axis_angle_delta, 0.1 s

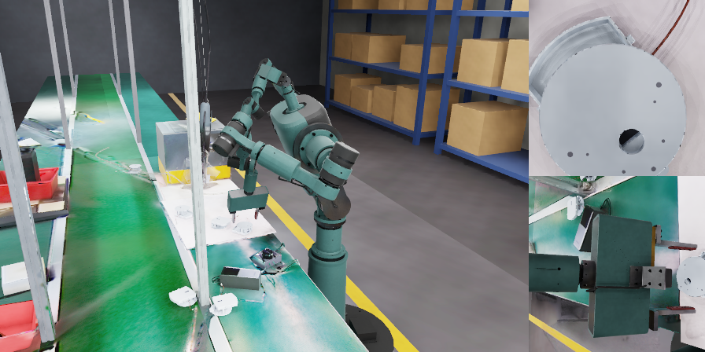R 396 -231 306, 30 78 -55, 17 -61 -77, 86. L 373 -103 63, 7 -37 -93, -98 -20 0, 86. Base. Head 6 63. Camera 557 1583 860, -14 -93 -34, -99 15 0

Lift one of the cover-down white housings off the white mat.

right position: 0.0 0.0 0.0; rotation: -0.66 0.22 -0.72 0.2
left position: -0.1 0.0 1.2; rotation: 0.96 0.21 -0.19 0.1; gripper: 8.6
base: 0.0 0.0 0.0
head: -0.1 -0.1
